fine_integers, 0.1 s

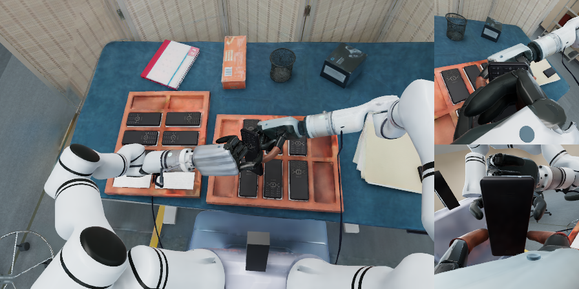R 296 11 216, -78 62 7, 54 73 -43, 55, tips -6 86 130, -14 135 147, -18 83 83, -33 84 73, -48 86 62. L 305 27 247, 54 -69 -48, -54 -73 43, 65, tips 12 82 131, 27 137 147, 33 80 94, 46 78 77, 62 74 66. Camera 3 2 889, 43 15 -89, 9 -99 -12
29579,1111,21597,-7940,-12727,-1811,5458,-592,8593,12952,-1357,13536,14678,-1826,8306,8327,-3342,8442,7262,-4765,8580,6206,30459,2657,24656,22080,-4385,10125,6525,1168,8238,13119,2663,13729,14736,3257,7959,9358,4560,7841,7731,6195,7436,6638

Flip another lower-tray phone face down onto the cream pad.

30243,378,21272,-7978,-12761,-1835,3191,-592,8582,12962,-1357,13534,14678,-1826,8306,8327,-3342,8442,7261,-4764,8580,6205,29950,3130,24806,22099,-4405,10084,7156,1157,8300,13065,2663,13729,14736,3258,7959,9358,4560,7841,7731,6195,7435,6638
